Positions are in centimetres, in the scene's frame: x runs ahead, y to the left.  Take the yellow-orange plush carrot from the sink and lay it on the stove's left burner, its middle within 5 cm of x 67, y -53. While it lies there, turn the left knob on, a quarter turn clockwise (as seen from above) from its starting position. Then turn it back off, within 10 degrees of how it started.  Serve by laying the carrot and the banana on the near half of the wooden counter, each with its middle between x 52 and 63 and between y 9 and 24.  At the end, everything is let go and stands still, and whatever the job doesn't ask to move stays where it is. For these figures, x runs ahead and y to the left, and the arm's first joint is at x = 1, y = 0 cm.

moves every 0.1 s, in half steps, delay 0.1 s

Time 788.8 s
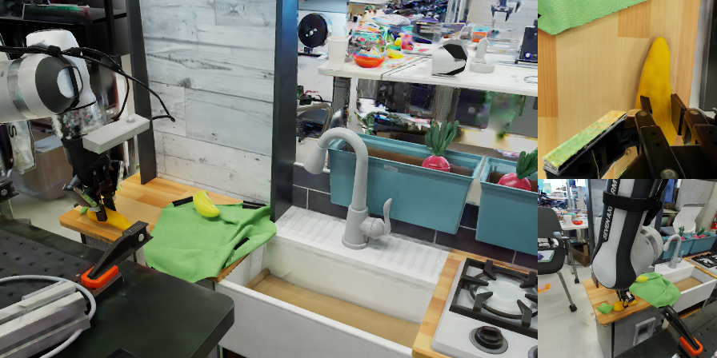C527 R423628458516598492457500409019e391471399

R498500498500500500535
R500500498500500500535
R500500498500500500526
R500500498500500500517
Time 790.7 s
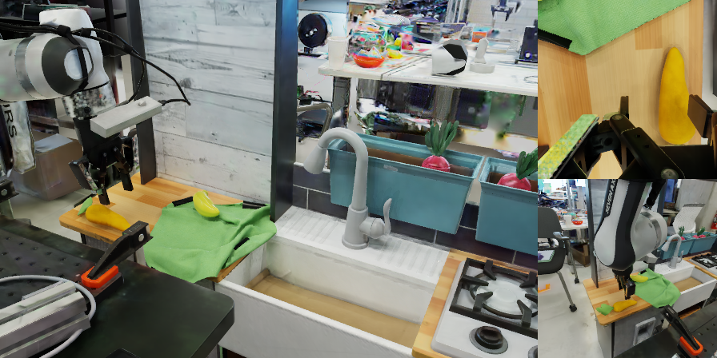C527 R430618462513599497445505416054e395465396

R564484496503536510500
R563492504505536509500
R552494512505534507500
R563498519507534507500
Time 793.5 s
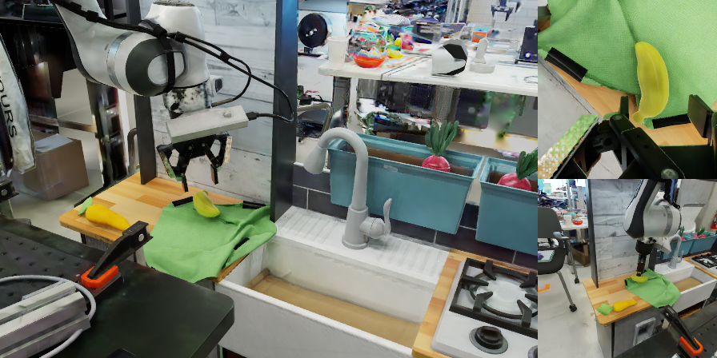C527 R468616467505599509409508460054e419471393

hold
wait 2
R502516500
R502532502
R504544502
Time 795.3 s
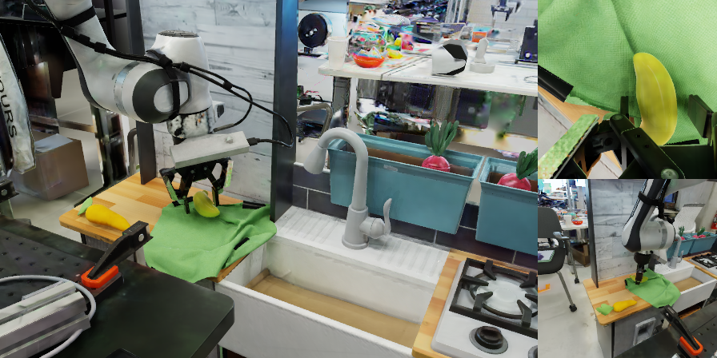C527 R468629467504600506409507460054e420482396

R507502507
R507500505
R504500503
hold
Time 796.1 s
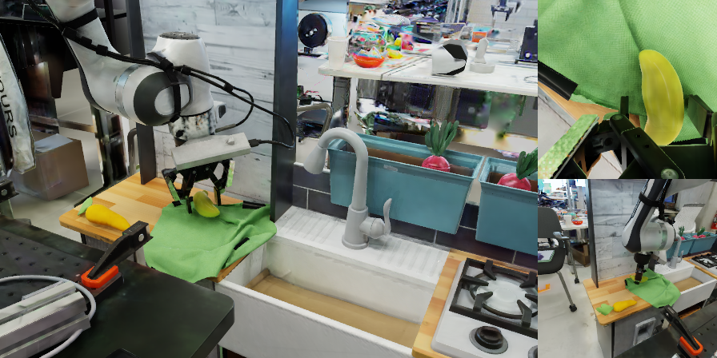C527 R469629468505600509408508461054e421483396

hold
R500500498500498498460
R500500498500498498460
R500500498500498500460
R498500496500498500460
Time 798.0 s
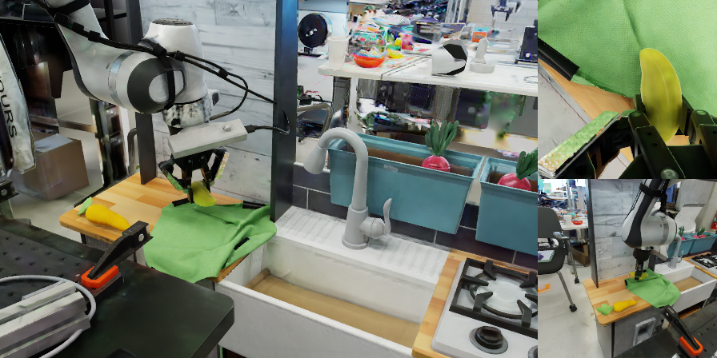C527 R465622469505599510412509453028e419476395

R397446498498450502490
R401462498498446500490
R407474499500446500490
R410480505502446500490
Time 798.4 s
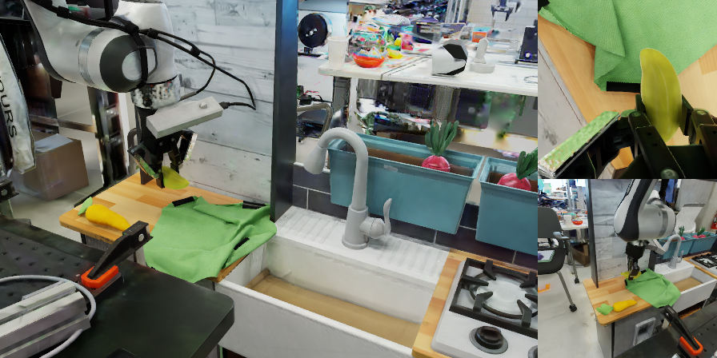C527 R450615470501600509427507432028e415467393

R416498506502450498490
R421512510502454498490
R441514509504464498490
R457528511504474498490
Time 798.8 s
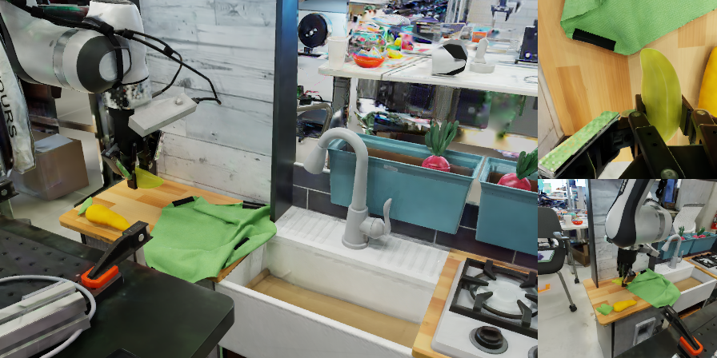C527 R435616470498600509447506416028e413466393

R475538511504482498490
R487546512504488498490
R492546513504492498490
R496536519504494498490
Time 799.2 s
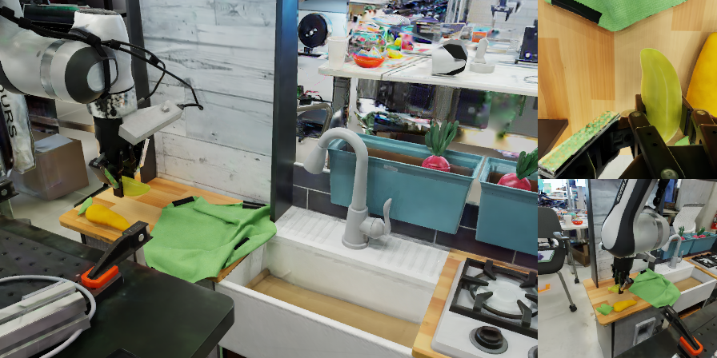C527 R429621469498600508455506411028e411468395

R501530524504496498490
R503524526
R505522526
R507524525
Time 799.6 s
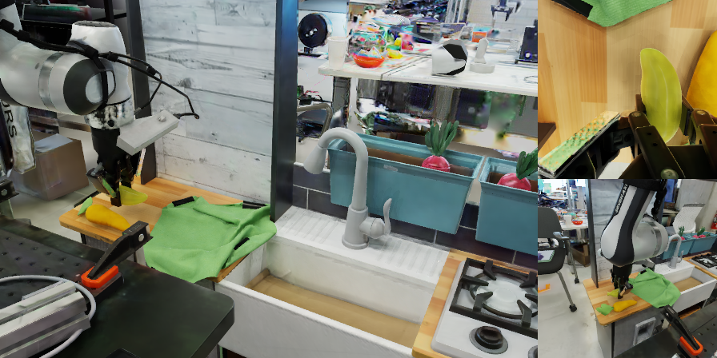C527 R427625469497600508457506410028e411471396

R507524523
R507524523
R507520523
R507514523
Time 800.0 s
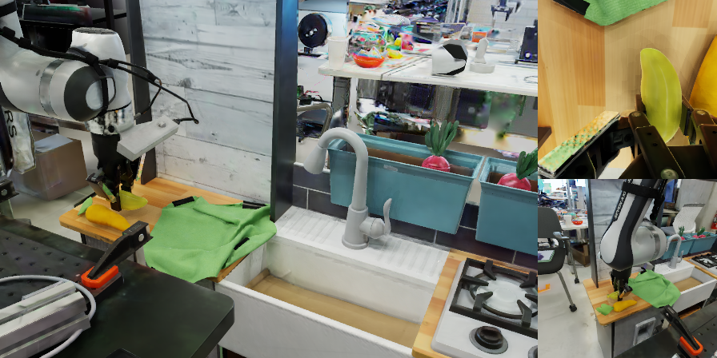C527 R427628469498600508457506410028e411474397

R509510523
R509506523
R509504523
R509504523
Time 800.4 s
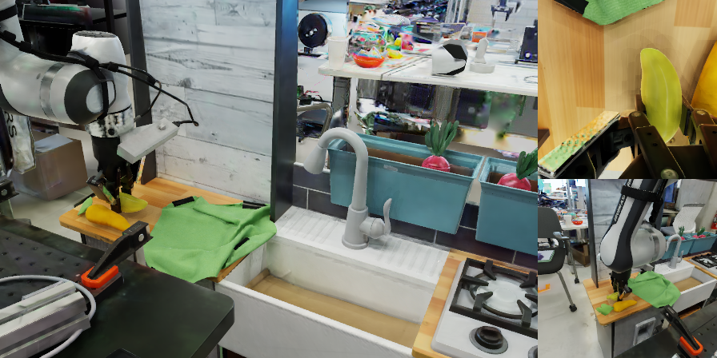C527 R427629469498600508457506410028e411475397

R509504521
R508504517
R505504511
R505504505
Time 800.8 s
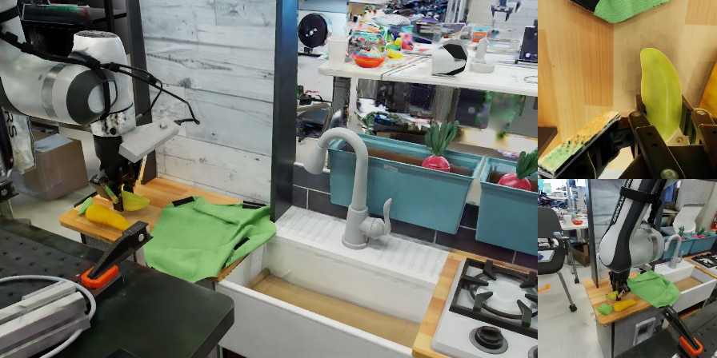C527 R428629471498600509457508410028e411476397

hold
hold
hold
hold
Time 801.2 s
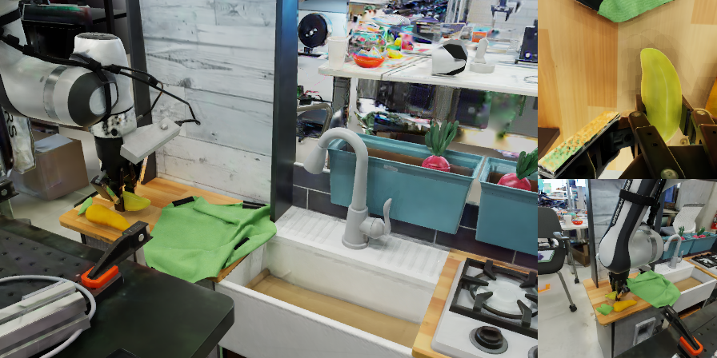C527 R428630472498600510457508410028e411477398

R502496498
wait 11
R500498498500500502520
R500498498500500502520
R500498496500500502520
R500498496500500502514
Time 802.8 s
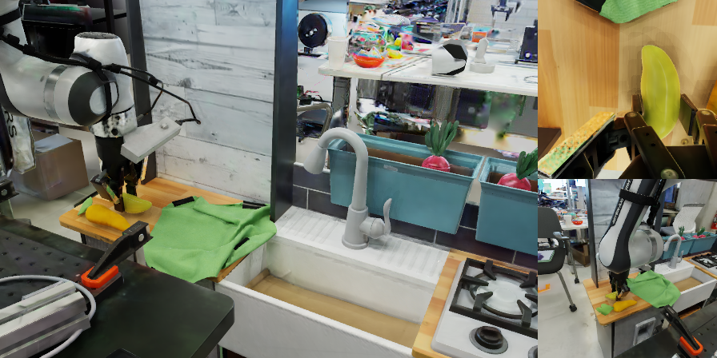C527 R428630472499600510457508410039e411477398

R500500496500500502505
R500500496
hold
hold
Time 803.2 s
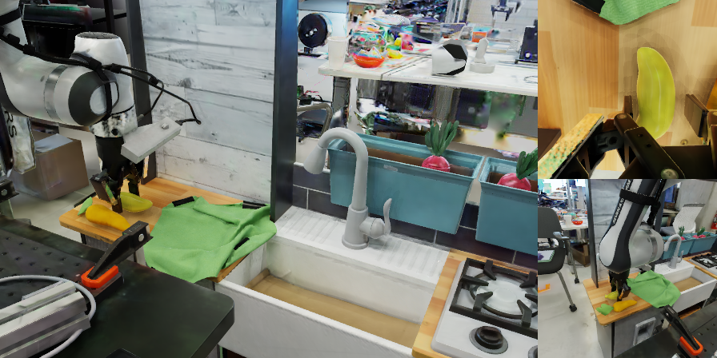C527 R428630472499600510457508410048e411477398

R496498500
R496498500
R496500500
hold
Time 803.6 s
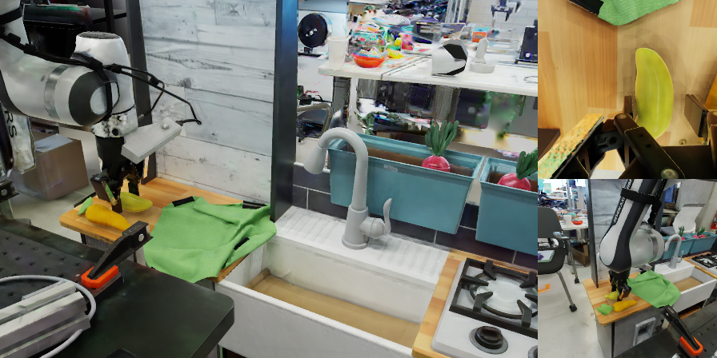C527 R428630472498599510457508410048e412476397

R500476498
R502450496
R503414492
R503386488
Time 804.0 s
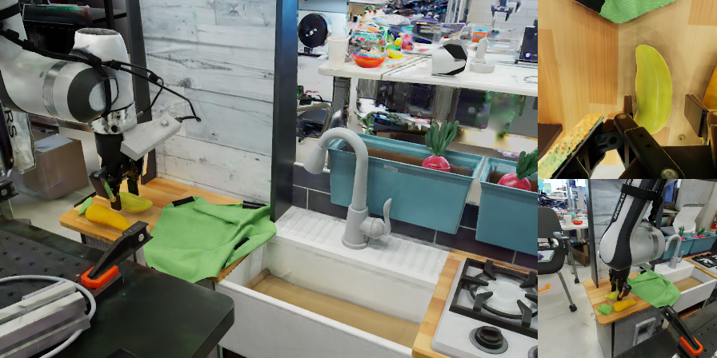C527 R428627472498599511457509410048e412473396

R500386482
R497398476
R495436474494500501500
R495468476492500501500
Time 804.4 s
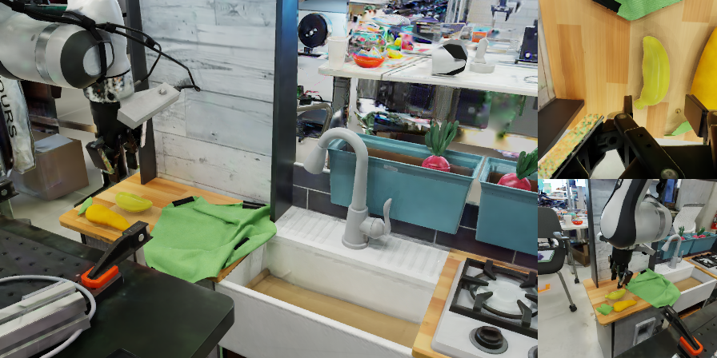C527 R429611472499599513457511410048e411462392

R496492480492500501500
R496502486494500501500
R499504492
R500502496
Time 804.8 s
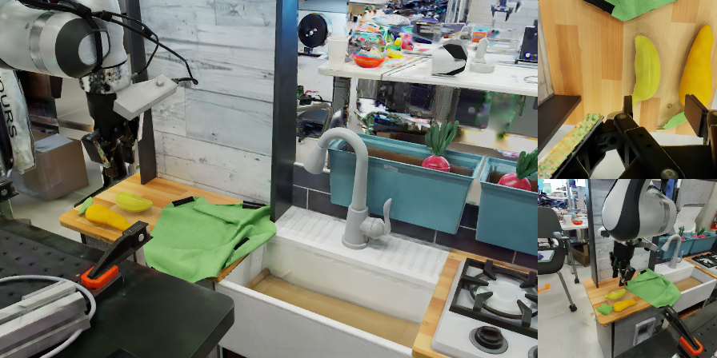C527 R428608470498599512458510410048e410458390

hold
hold
R502498504
R503498506
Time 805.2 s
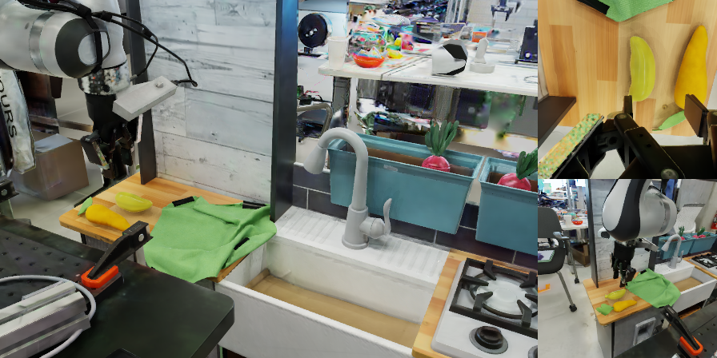C527 R428609469498599510458508410048e410458390

R503500506
R502500504
hold
hold
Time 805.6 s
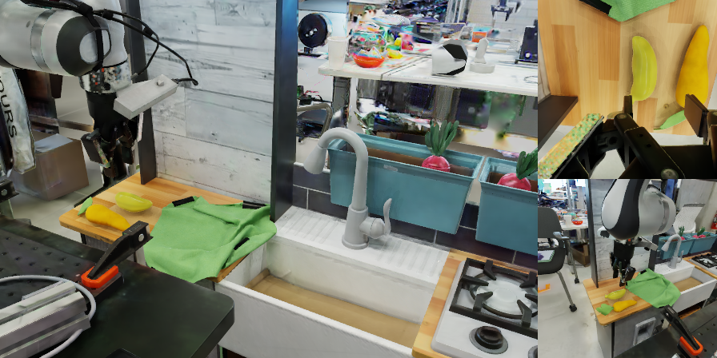C527 R428608470498599510458508410048e410458390

hold
hold
hold
hold
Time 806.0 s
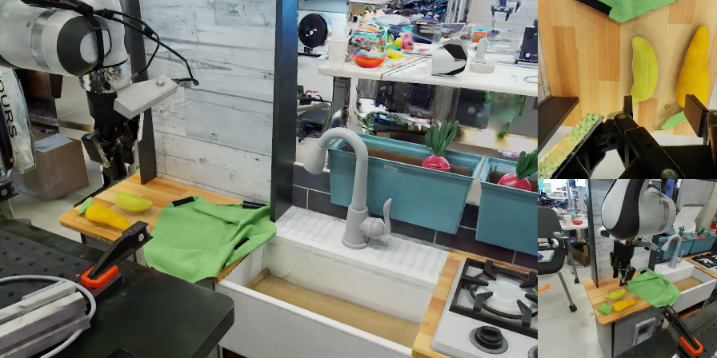C527 R428608470498599510457508410048e410458390

hold
hold
hold
hold
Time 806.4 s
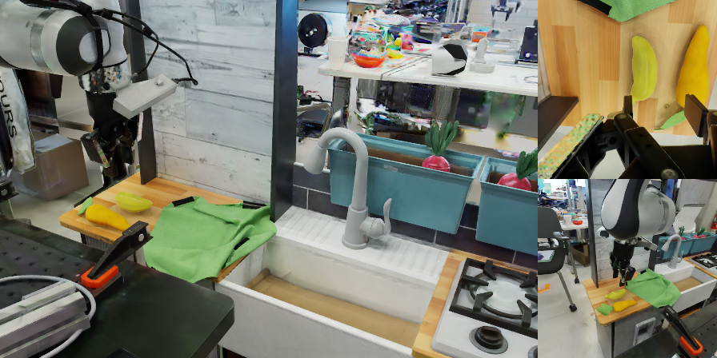C527 R428608470498599510457508410048e410458390

hold
hold
hold
hold
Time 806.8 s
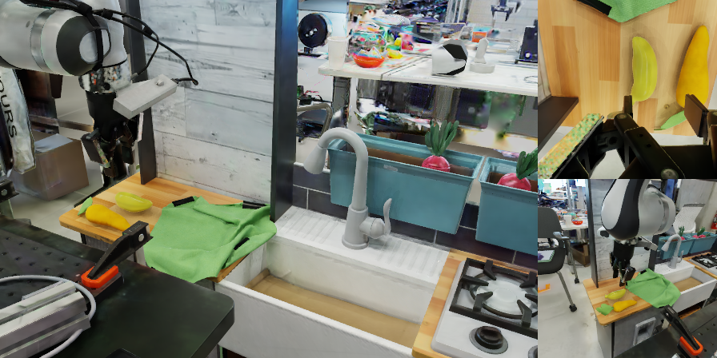C527 R428608470498599510457508410048e410458390

hold
hold
hold
hold
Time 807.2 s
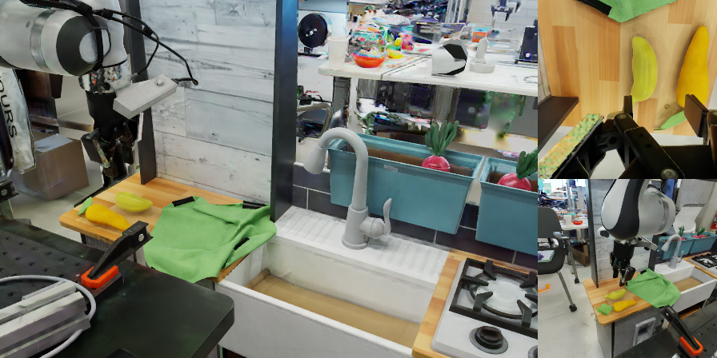C527 R428608470498599510457508410048e410458390

done
